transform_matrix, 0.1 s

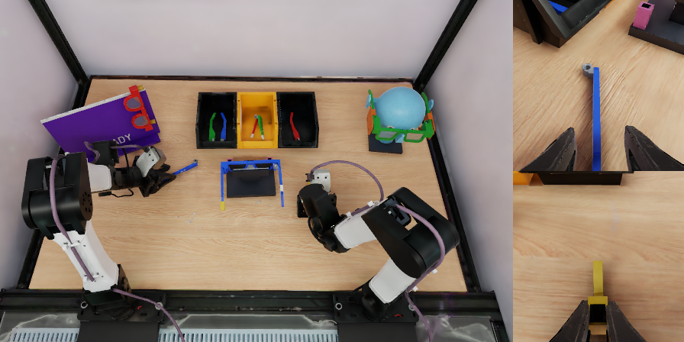R 312 -170 25, 81 4 -59, 6 -100 1, 11. L 361 232 37, 42 -75 -51, -85 -52 6, 34. Camera -164 -6 964, 50 -1 -87, 0 -100 1
right matrix: 0.585 0.055 0.809 0.312 0.037 -0.998 0.041 -0.170 0.810 0.006 -0.586 0.025; gripper: 0.011
left matrix: 0.310 -0.851 0.424 0.361 -0.414 -0.522 -0.746 0.232 0.856 0.056 -0.514 0.037; gripper: 0.034

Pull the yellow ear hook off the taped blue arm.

right matrix: 0.588 0.057 0.807 0.311 0.038 -0.998 0.043 -0.170 0.808 0.005 -0.589 0.023; gripper: 0.000
left matrix: 0.313 -0.850 0.423 0.361 -0.413 -0.523 -0.746 0.232 0.855 0.059 -0.515 0.037
